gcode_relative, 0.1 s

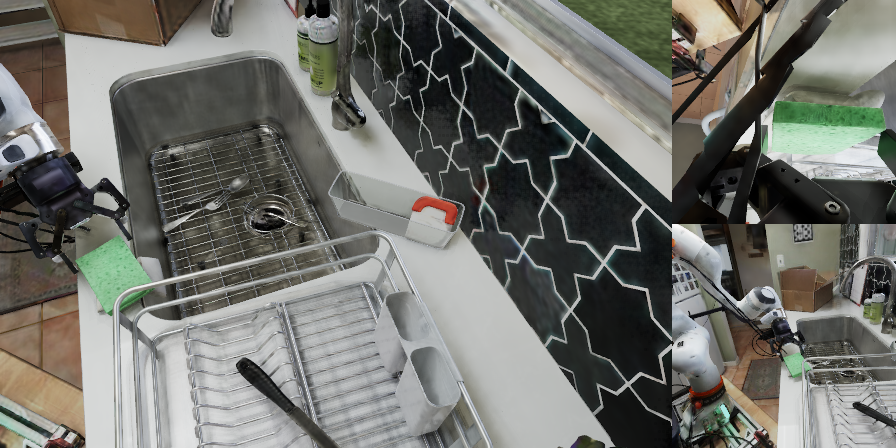R 294 -216 288, -26 -66 -70, 91 -41 5, 88. Camera 11 -739 920, 59 26 -76, 40 -92 0

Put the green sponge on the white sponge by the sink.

G91 G1 X1.0 Y2.6 Z7.6 A0.3 B0.1 C-0.3 S88.2
